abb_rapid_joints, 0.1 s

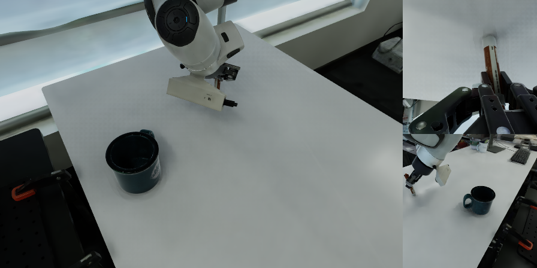R joints 4 40 12 -106 123 171 -142, 671 161 65, 57 37 -74, -53 85 2, 17. Camera 284 -313 506, 38 54 -75, 83 -56 2
MoveAbsJ [3.8,40.3,11.6,-106.2,122.5,171.3,-142.0], vmax, fine, tool0;
g_MoveTo 17.4;

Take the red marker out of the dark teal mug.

MoveAbsJ [3.8,40.4,11.7,-106.3,121.9,172.3,-141.8], vmax, fine, tool0;
g_MoveTo 0.0;
